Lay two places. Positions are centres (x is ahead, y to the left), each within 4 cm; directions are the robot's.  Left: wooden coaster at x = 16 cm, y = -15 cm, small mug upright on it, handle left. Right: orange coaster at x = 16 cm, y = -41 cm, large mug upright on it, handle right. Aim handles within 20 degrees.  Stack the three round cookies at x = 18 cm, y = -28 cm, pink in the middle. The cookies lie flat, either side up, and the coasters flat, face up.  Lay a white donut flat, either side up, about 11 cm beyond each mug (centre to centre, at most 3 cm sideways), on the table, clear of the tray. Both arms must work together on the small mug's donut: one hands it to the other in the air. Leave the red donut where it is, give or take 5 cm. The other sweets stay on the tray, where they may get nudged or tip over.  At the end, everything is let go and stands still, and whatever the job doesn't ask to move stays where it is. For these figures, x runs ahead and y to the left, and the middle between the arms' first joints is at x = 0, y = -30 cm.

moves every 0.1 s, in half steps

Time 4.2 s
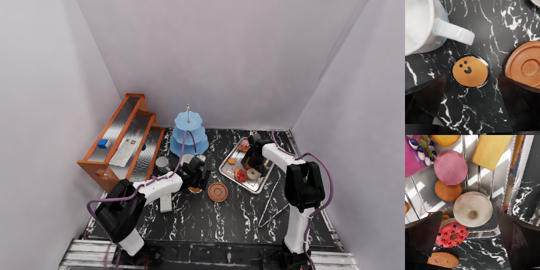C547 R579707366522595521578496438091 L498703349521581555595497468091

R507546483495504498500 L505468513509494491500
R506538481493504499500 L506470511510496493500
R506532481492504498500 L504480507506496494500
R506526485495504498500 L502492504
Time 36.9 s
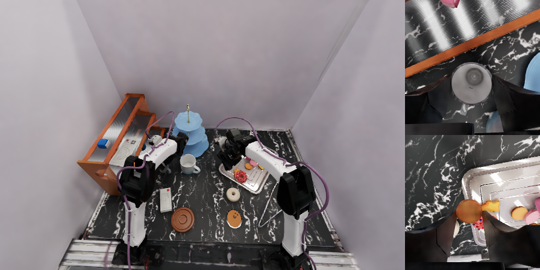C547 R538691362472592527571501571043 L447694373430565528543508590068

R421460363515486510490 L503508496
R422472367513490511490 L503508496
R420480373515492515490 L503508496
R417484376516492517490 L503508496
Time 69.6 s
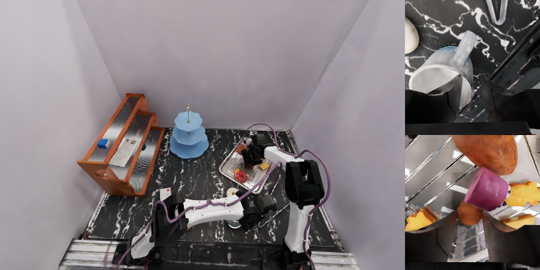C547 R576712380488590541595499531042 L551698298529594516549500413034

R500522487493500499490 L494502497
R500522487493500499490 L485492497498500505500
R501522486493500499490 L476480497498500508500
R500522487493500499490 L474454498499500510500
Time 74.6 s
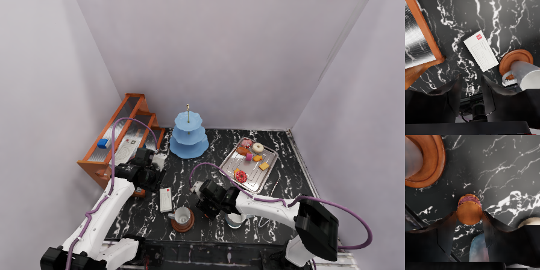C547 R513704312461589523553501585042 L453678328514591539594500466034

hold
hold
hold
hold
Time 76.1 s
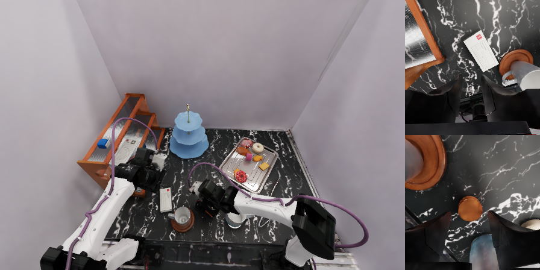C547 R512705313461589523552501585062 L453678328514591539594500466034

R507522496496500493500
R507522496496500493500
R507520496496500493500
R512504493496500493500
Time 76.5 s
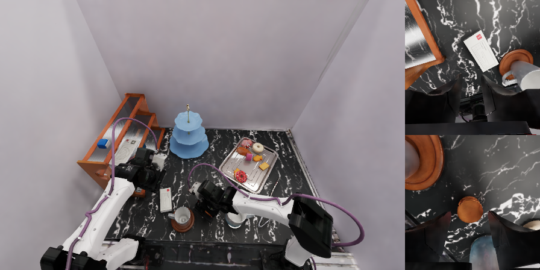C547 R513707312463590522553501585062 L453678328514591539594500466034

R519486490495500491500
R520456491495498491500
R522434495496494493500
R540418528499494498500
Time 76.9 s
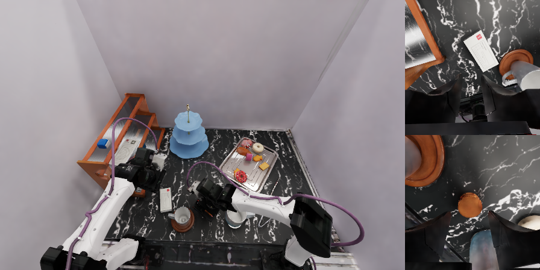C547 R513703312466592520552500585062 L453678328514591539594500466034

R564408559502496504500
R593418597504504507500
R613430621507512510500
R619444624507514510529
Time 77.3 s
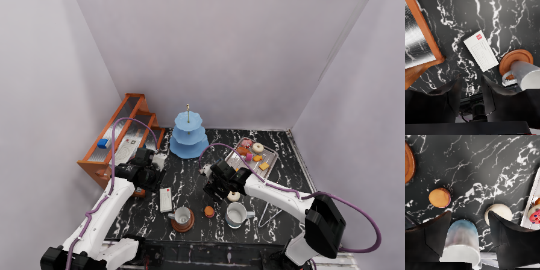C547 R526692330465590527559499580067 L453678328514591539594500466034

R617452619507514510529
R610450620510514510521
R607452622512516509500
R608464624513516507500
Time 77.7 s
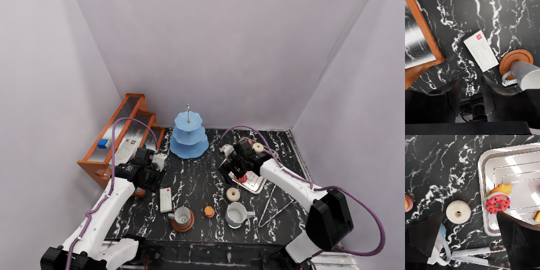C547 R544684351467586539571496570091 L453678328514591539594500466034

R609480625510518506500
R610492624509518504500
R611494629512520505500
R610496632514520504500
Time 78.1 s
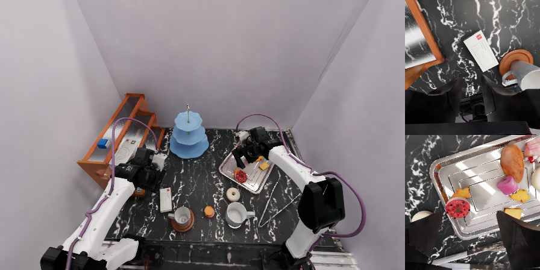C547 R563683372473584548581493558091 L453678328514591539594500466034

R610498636517520502500
R610500636517520502500
R612502635516520500500
R610506632516518500500
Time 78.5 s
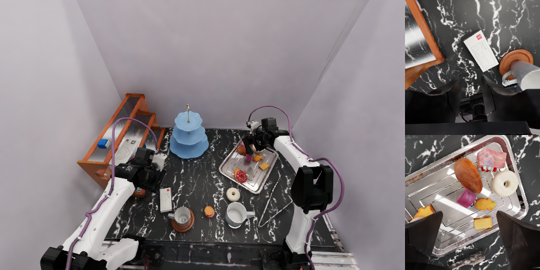C547 R580685394481580557589489545091 L453678328514591539594500466034

R610508632515514499500
R591526610512508498500
R576540591509502500500
R543554542
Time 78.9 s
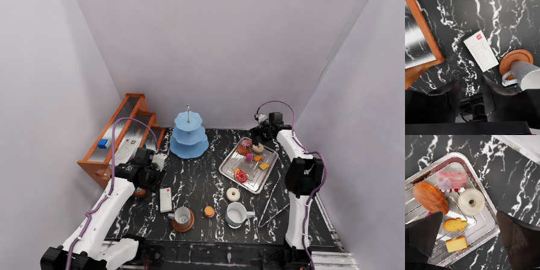C547 R594690412487577563592485537091 L453678328514591539594500466034

R520554516499496503500
R507530501
R503512501502494504500
R503508501502494504500
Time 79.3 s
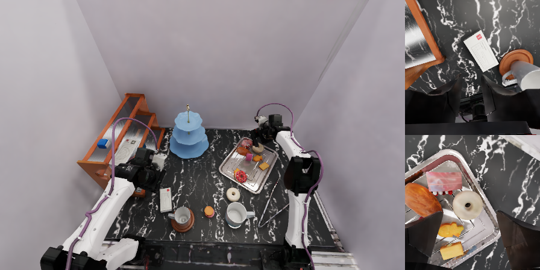C547 R596694413487577562592486537091 L453678328514591539594500466034

R502508499502494504500
R502508499
R502508499
R504508498
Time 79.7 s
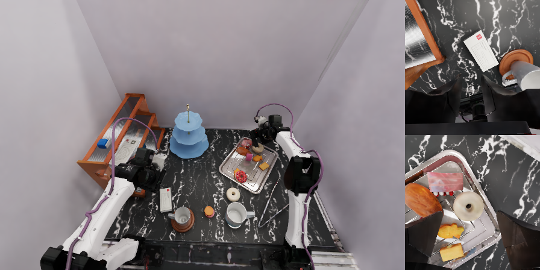C547 R595695413485577562591486539091 L453678328514591539594500466034

R505504497
R506500499
hold
R500494500
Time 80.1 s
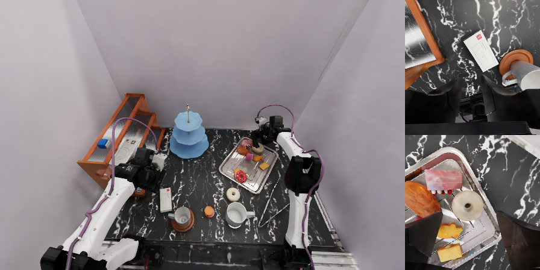C547 R596696413484577562591487539091 L453678328514591539594500466034

R498494501
R498494501
R498494501
R498494501
R498494501
R498494501
R498494501
R498494501
R498494501
R498494501
R500494500
R500494500
R500494500
R500494500
R500506504504500498500
R503518510508500498500
R505540509506500499500
R505558502
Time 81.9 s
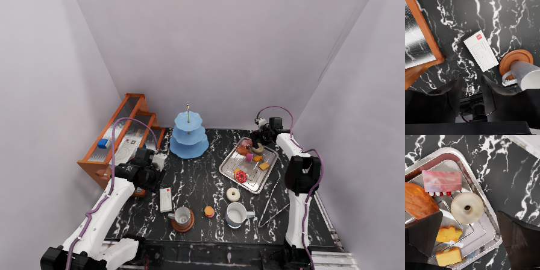C547 R596699413484576563591487539091 L453678328514591539594500466034

R504558500
R504556500502502499500
R504546503
R505542504
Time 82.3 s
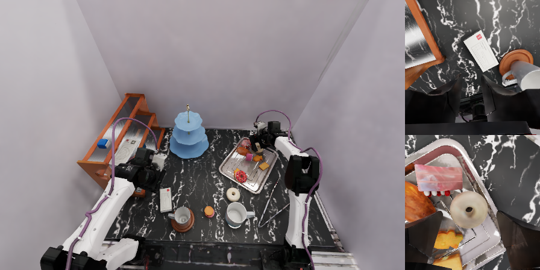C547 R596704413484576564591486539091 L453678328514591539594500466034

R504546500499502498500
R503552494495500498500
R502550492493502499500
R504548491493502499500
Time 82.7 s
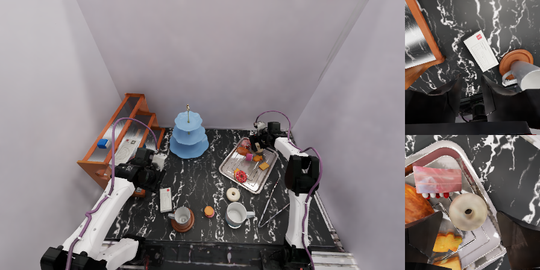C547 R596705414484575565591486539091 L453678328514591539594500466034

R504548491493502499500
R504548491493502499500
R504548491493502499460
R504548491493502499460
R504546491493502499460
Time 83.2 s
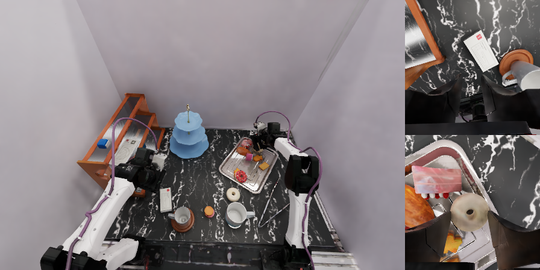C547 R596705414484574565591485539061 L453678328514591539594500466034

R503542489493502499460
R502540487491500500460
R501540486488500499460
R501540481487500500490
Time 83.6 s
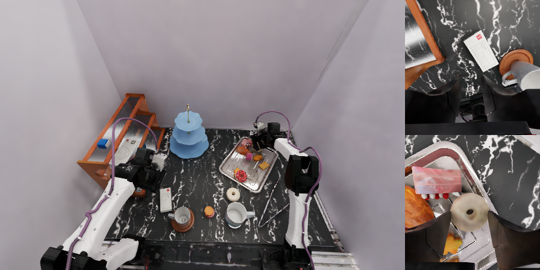C547 R596705415484573567591484539061 L453678328514591539594500466034

R502540483488500499490
R502540483488500499490
R502540483487500500490
R502540483487500500490
R502540483487500500490
R502540483487500500490
R502540483487500500490
R501532481485500501490
R499524482482500501490
R500510491485500501490
R499496498488500499490
R498498496491500500490
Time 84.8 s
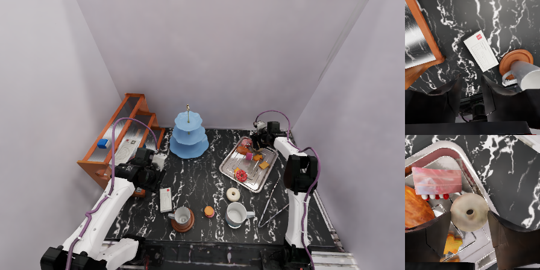C547 R596705415484574565591486539060 L453678328514591539594500466034

R499498494493500499490
R499498494493500499525
R499498494493500499525
R499498494493500499524
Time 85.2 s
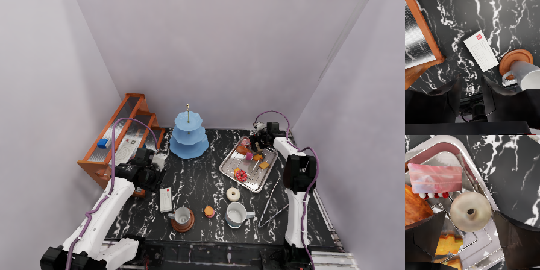C547 R597708414484577562591487539083 L453678328514591539594500466034

R499482498
R498464505
R498466508506500499500
R499470510507500501500
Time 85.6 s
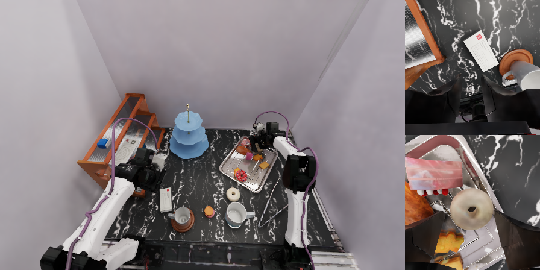C547 R597709413485579560591488539084 L453678328514591539594500466034

R499484510508500502500
R501496511507500505500
R500508509507500508500
R501518506505500509500
R504528503503500510500
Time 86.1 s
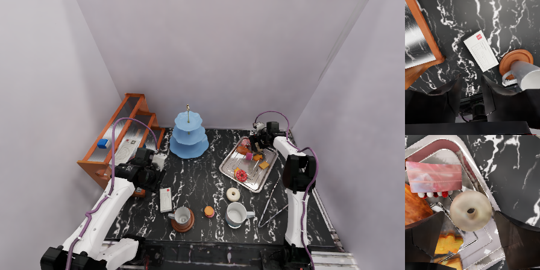C547 R597708414484577561591487539084 L453678328514591539594500466034

R504540495499502510500
R507542492498502508500
R505538493498502508500
R503536494498502508500
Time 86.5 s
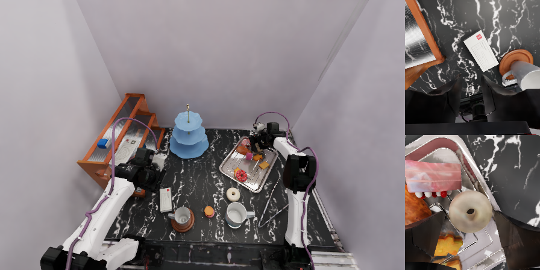C547 R597709414484577562591488539084 L453678328514591539594500466034

R504532495498502508500
R504530495498502508500
R503532494498502508500
R503530494497502506500
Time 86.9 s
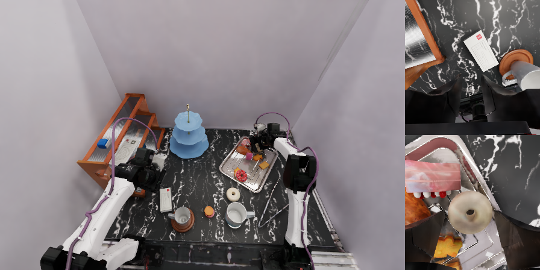C547 R597710415482576562591490539084 L453678328514591539594500466034

R502524495
R502524492
R501524490494500501500
R501522490493500499460
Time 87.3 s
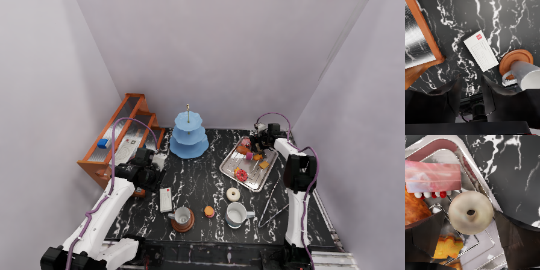C547 R597710415481575563592491539079 L453678328514591539594500466034

R501522490493500499460
R504522491494502497460
R506520490494502497460
R506520490494502497460
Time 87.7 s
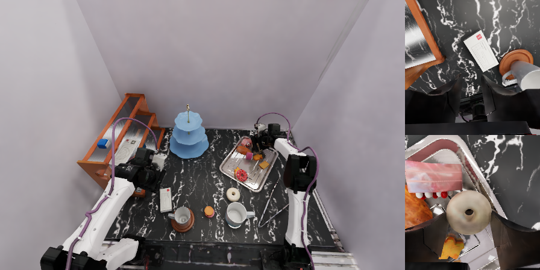C547 R597710415480575563592492539065 L453678328514591539594500466034

R504520491494502497460
R504518491494500497490
R504518491494500497490
R504518491494500497490
R504518491494502497490
R504518491494502497490
R504518491494502497490
R504518491494500497490
R504518491494500497490
R503506480490502499490 L528486514513510486540
R501492472486502499490 L555472530526522472540
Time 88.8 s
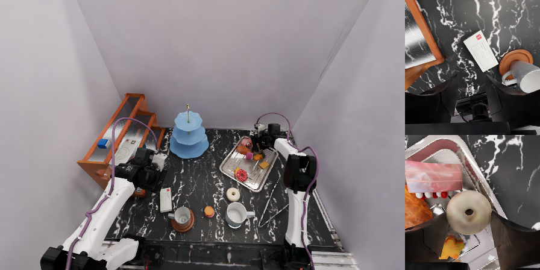C547 R597710415480575563592492539065 L454678329516590540594499465059

R494448472486504503490 L600440546550542450540
R486402469488504507490 L636412558570556432519
R460356465497510524490 L659386559584566420514
R435312472513514541490 L670370558592572414500
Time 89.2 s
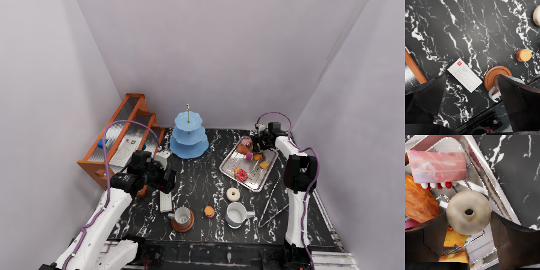C547 R596708410479580556593499536065 L469671335548569554582486445091

R404292461523516560490 L663372549586570415500
R375280449530516572490 L649374540581564418500
R358298436528514581490 L630378530570556424500
R348322432523512585490 L616384521564550429500
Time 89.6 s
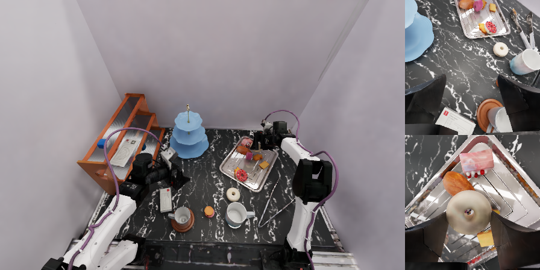C547 R584692398465571561594527522065 L487662341579529553559480422091

R341344429515506587490 L601396514554542437500
R341356424507504589490 L588406507548538442500
R346352422503502589490 L573420501539532450500
R350344420500500589490 L561432499534526457500
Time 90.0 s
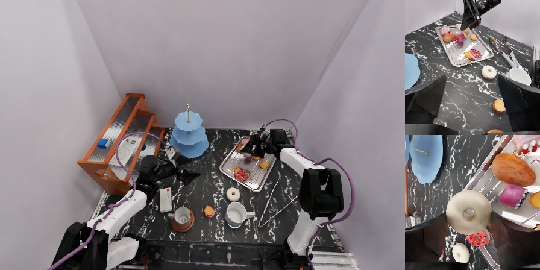C547 R565685384446559559578561511065 L499658345590502543543480412091

R351340417497498590490 L545452494522520470500
R352338416494494590490 L535470493515516478500
R357342411487490589490 L521472489510510485500
R359346408481488587490 L514478488509508491500
